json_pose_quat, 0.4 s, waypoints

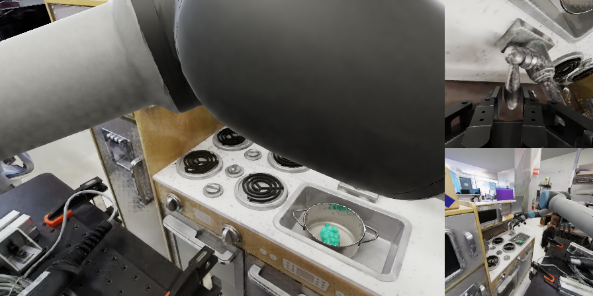R 847 -241 91, 38 70 -61, -66 67 35, 24. Camera 200 -308 507, 62 56 -55, 65 -76 -5
{"arm": {"position": [0.847, -0.241, 0.091], "rotation": [0.321, -0.272, 0.854, 0.305], "gripper": 0.024}}

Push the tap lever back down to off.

{"arm": {"position": [0.865, -0.235, 0.065], "rotation": [0.256, -0.101, 0.889, 0.366]}}
